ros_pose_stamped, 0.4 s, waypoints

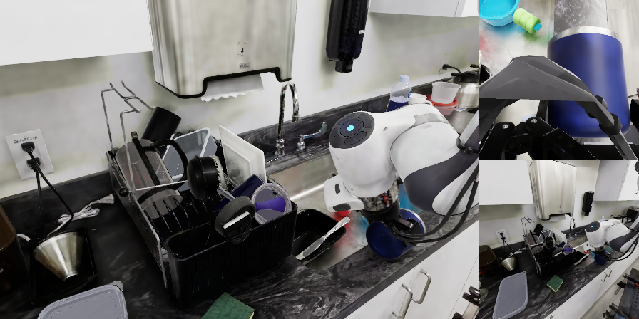R 373 -91 210, -9 -54 -84, -99 14 2, 83. Camera 184 516 690, 66 -58 -48, -67 -75 -1
pose: {position: {x: 0.3728, y: -0.0913, z: 0.2102}, orientation: {x: 0.632, y: -0.720, z: 0.180, w: 0.223}}
gripper: {position: 0.0829}

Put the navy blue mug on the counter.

pose: {position: {x: 0.3700, y: -0.0915, z: 0.2122}, orientation: {x: 0.623, y: -0.728, z: 0.186, w: 0.220}}
gripper: {position: 0.0878}
